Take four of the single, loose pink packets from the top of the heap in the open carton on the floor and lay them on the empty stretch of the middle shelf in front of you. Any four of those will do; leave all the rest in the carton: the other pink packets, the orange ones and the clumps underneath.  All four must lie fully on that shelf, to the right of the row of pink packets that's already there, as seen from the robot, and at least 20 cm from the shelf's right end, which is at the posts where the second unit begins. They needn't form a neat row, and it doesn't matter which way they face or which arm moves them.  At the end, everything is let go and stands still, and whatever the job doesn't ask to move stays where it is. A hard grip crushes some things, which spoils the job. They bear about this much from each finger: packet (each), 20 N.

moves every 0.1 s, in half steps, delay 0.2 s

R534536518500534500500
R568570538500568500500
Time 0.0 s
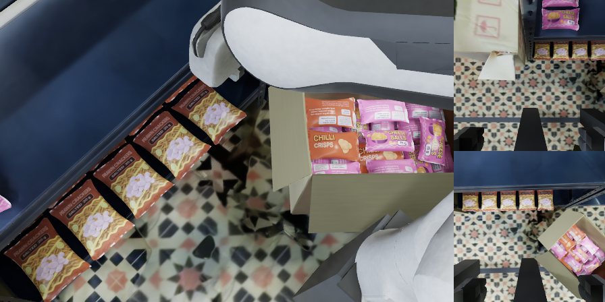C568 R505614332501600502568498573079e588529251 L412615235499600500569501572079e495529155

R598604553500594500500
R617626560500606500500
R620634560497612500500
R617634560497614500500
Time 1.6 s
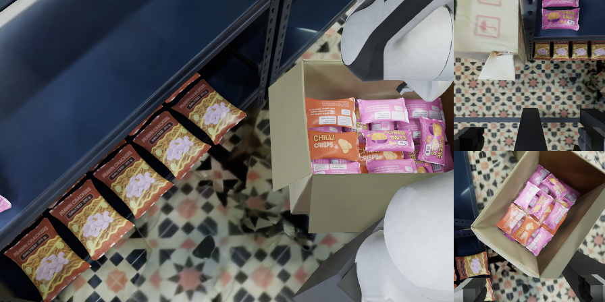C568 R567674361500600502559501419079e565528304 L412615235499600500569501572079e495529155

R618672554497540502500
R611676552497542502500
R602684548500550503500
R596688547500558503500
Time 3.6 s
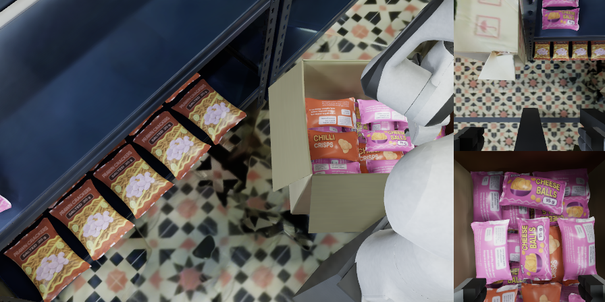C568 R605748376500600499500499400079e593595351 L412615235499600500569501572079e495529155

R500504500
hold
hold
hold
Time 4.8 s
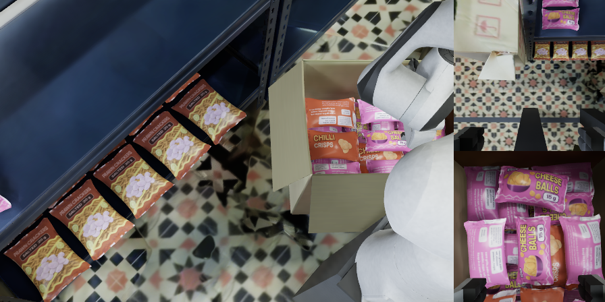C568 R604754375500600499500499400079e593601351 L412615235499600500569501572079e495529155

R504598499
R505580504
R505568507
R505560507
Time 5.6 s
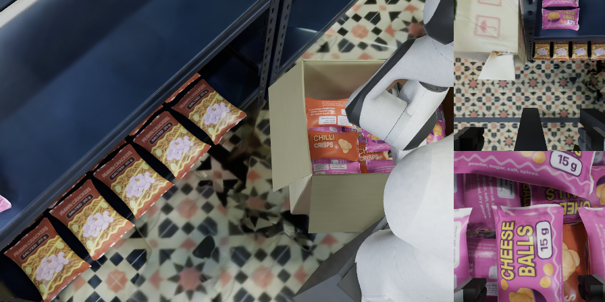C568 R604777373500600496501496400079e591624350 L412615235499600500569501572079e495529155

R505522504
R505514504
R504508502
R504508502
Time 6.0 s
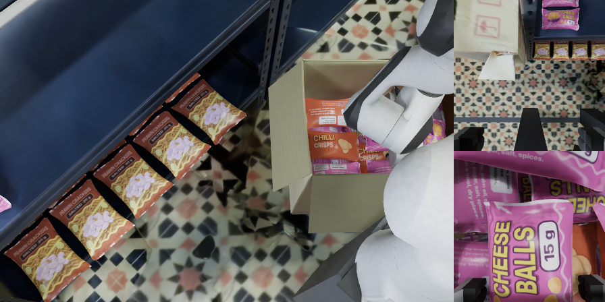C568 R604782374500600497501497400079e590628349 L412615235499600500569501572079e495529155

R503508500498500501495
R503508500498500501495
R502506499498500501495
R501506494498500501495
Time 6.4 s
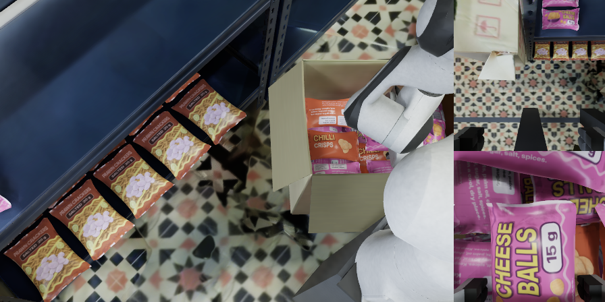C568 R604782374500600497501497400073e590628349 L412615235499600500569501572079e495529155

R501506494498498501495
R501506494498498501495
R500498493497498500495
R500490493497498500495
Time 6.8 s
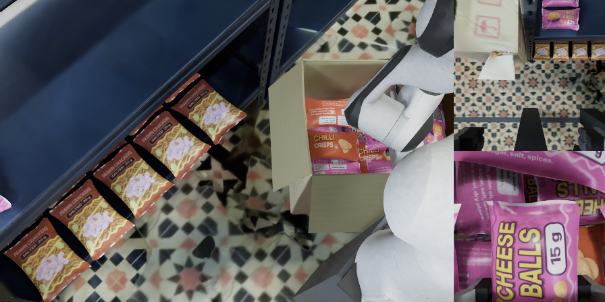C568 R605782375500600497501497400062e590629349 L412615235499600500569501572079e495529155

R494468492497500500495
R492446491498500501495
R486422490498500501495
R483402490498500501495
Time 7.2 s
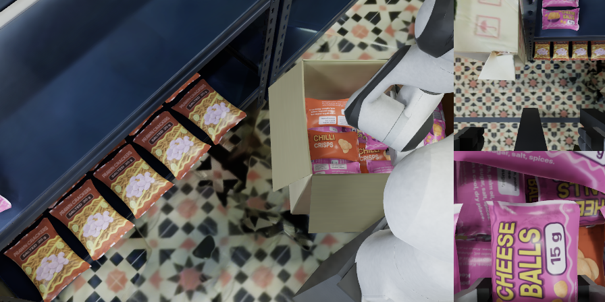C568 R605782375500600496501496400060e590628349 L412615235499600500569501572079e495529155

R481384494500500500509
R479374498
R479392498
R481416497
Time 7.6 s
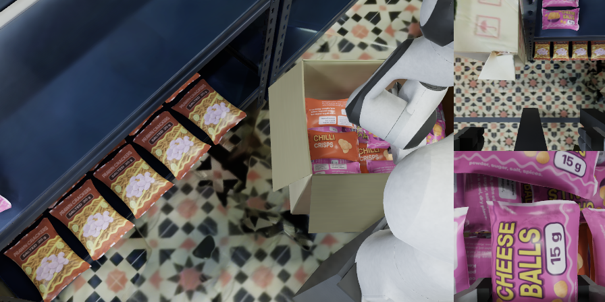C568 R604776374500600495501495400060e590622350 L412615235499600500569501572079e495529155

R484438494
R487454492
R488462494
R489462495
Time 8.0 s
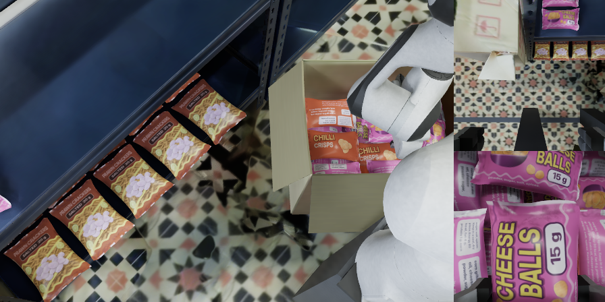C568 R603768374500600495501495400060e589615352 L412615235499600500569501572079e495529155

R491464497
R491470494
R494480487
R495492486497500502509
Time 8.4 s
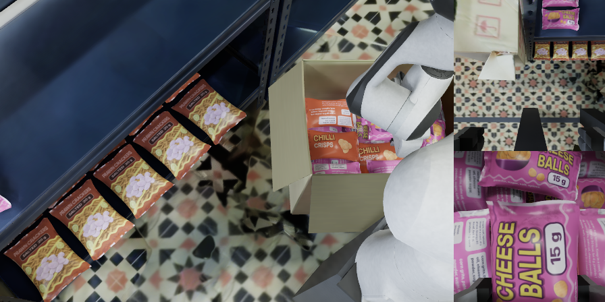C568 R602765375501600497501497400062e589612352 L412615235499600500569501572079e495529155

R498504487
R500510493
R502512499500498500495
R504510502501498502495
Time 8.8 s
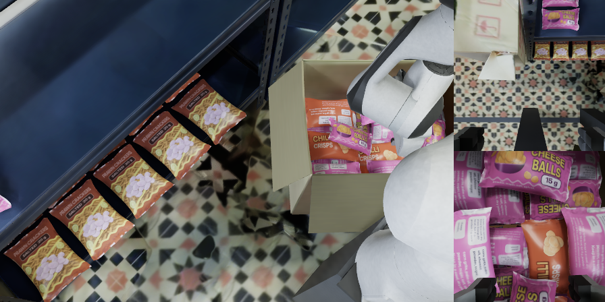C568 R601762374500600495501495400062e589609353 L412615235499600500569501572079e495529155

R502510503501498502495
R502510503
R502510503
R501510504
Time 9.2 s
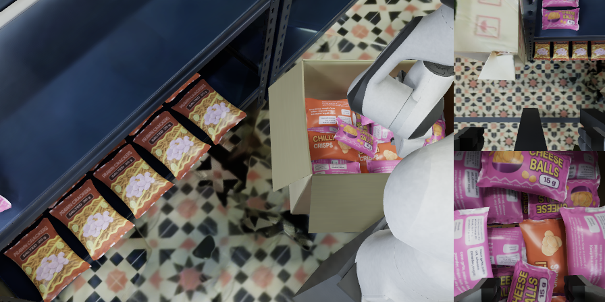C568 R601762373500600495500495400054e590609353 L412615235499600500569501572079e495529155

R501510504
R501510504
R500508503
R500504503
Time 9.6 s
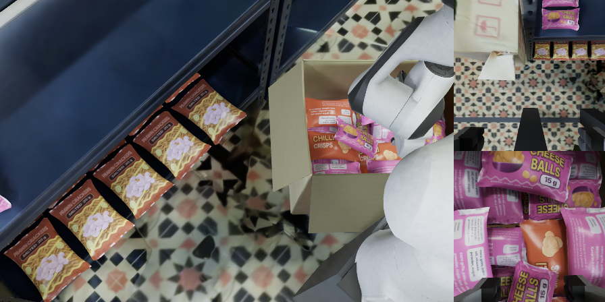C568 R602763373499600496501496400054e590609352 L412615235499600500569501572079e495529155

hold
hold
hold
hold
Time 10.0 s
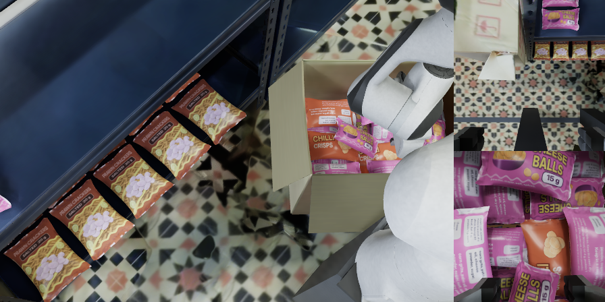C568 R602764374499600496501496400054e590610352 L412615235499600500569501572079e495529155

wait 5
R480500499502512506523
R460504499505522514523
R443506498506532523515
R435510494508540526500
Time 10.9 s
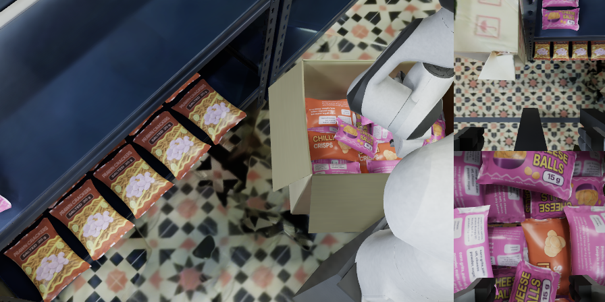C568 R600764374498600496500496400071e591610352 L412615235499600500569501572079e495529155

R437512490508544526500
R439514489508546526500
R459512490506534515500
R476508490503524508500
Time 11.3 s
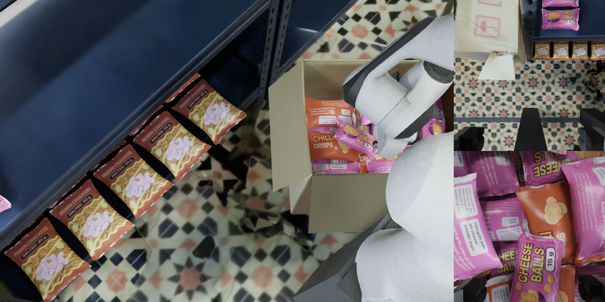C568 R591765375484599501486499401079e599612349 L412615235499600500569501572079e495529155

R492506491501514502500
R497502495500510497500
R498500497500510497500
R498500497500508497500
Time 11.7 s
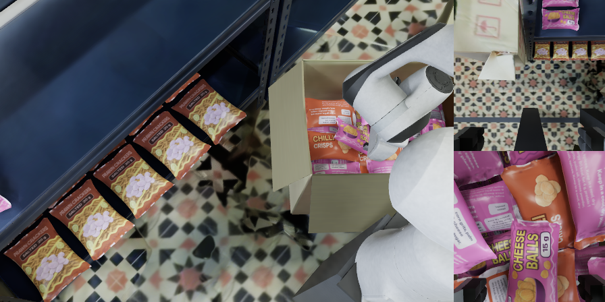C568 R587766374478598504477499403079e605615345 L412615235499600500569501572079e495529155

R497502495499508498500
R497502492
R498502494
hold
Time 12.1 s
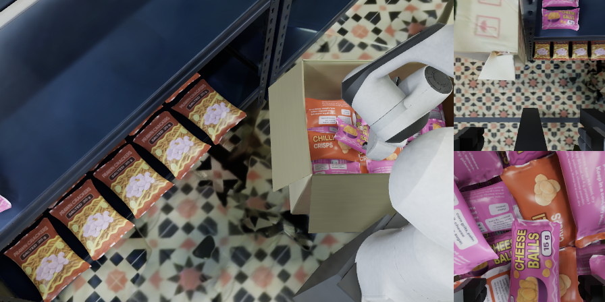C568 R587766375479598505474499403079e605615345 L412615235499600500569501572079e495529155

hold
hold
hold
R493520505495498503500
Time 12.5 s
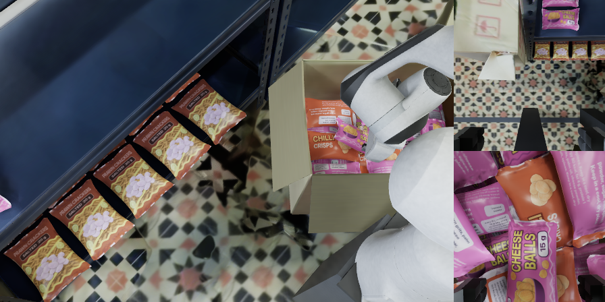C568 R587766374479598505473499404079e604616346 L412615235499600500569501572079e495529155

R487542506490500507500
R485558506490500507500
R489570508492498503500
R493570507
R496568505
R500556507
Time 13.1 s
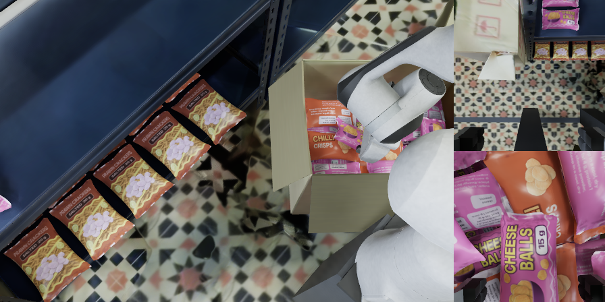C568 R584771374476597501473495404079e602619346 L412615235499600500569501572079e495529155

R503546508
R507530510
R508520509
R508512509
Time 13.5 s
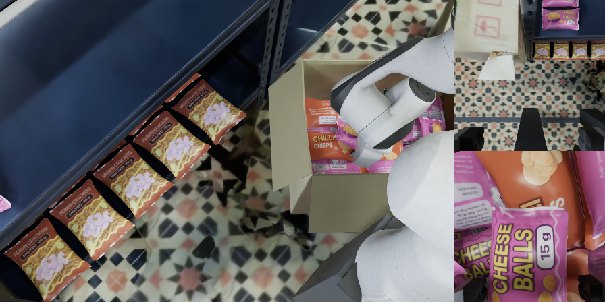C568 R582778373477597501473494404079e599625346 L412615235499600500569501572079e495529155

R507510507
R507508507498498501495
R506508505498498501495
R508508504500500500495
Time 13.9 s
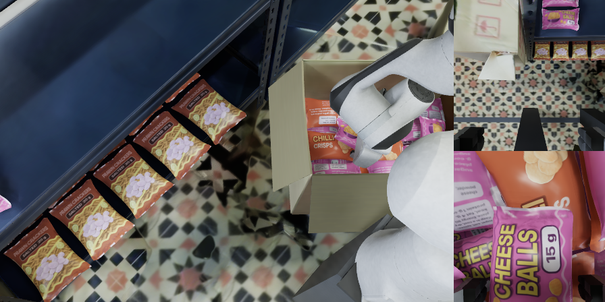C568 R582779374477597501473495404077e599627346 L412615235499600500569501572079e495529155

R504508502500500500495
R502506499500500500495
R499504498500500500495
R499502498500500500495
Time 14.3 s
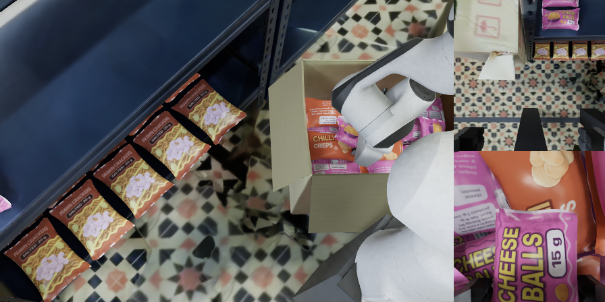C568 R583780375477597501473494404066e598627346 L412615235499600500569501572079e495529155

R500500500500500500495
R500498500500500500495
R500492500500500500495
R500484500500500500495
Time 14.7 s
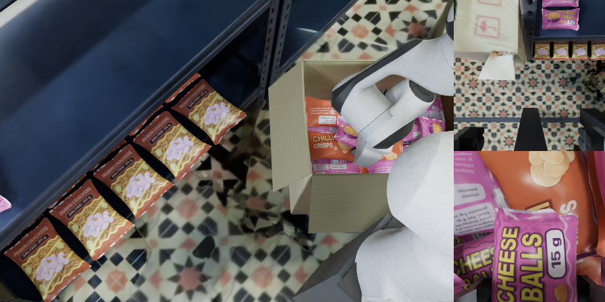C568 R583780375477597501473494404061e598628346 L412615235499600500569501572079e495529155

R496462498500500500495
R492440499500500500509
R489416498
R483398497
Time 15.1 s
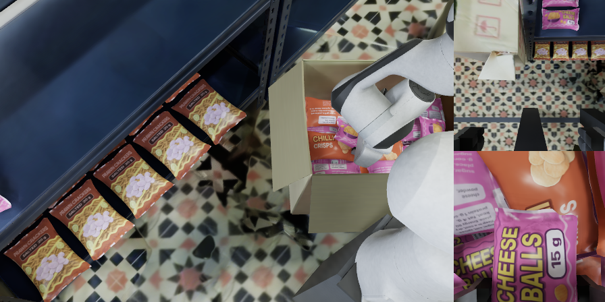C568 R583780375477597501473494404061e598627346 L412615235499600500569501572079e495529155

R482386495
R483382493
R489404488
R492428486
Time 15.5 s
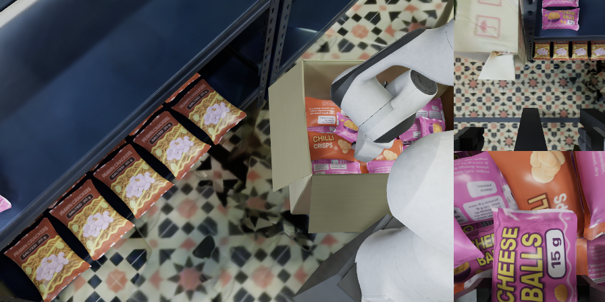C568 R581772376477597501473495404061e599620347 L412615235499600500569501572079e495529155

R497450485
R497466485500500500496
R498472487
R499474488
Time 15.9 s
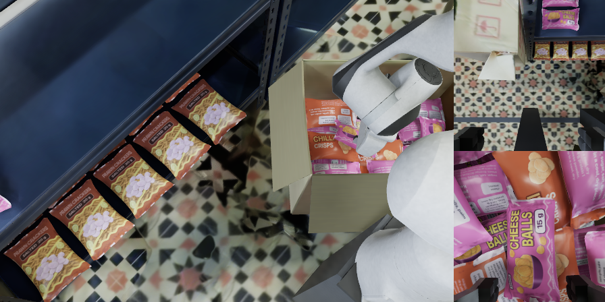C568 R580765376476597501473494404058e599613348 L412615235499600500569501572079e495529155

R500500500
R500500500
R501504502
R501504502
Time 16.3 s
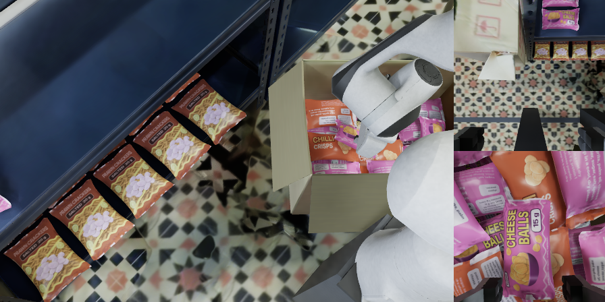C568 R580764375477597501473494404051e600612348 L412615235499600500569501572079e495529155

R501504502
R508516501498500501526
R516526499496498501526
R525536497494498502516
R530546498492496503500
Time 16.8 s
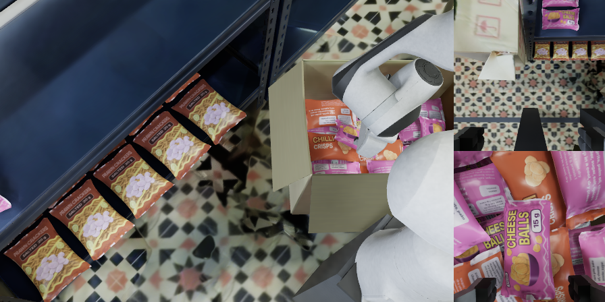C568 R580764375477597501473494404070e600612348 L412615235499600500569501572079e495529155

R534552500492496503500
R532558500494496502500
R530564501494494502500
R526566499494494502500
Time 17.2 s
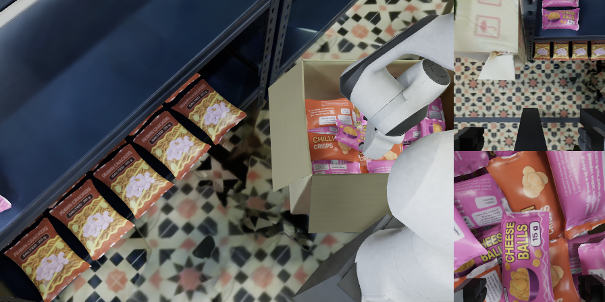C568 R585766373476597497473490404079e600613348 L412615235499600500569501572079e495529155

R518556502496492501500
R509546503500492500500
R503536505500492500500
R501528504500492500500
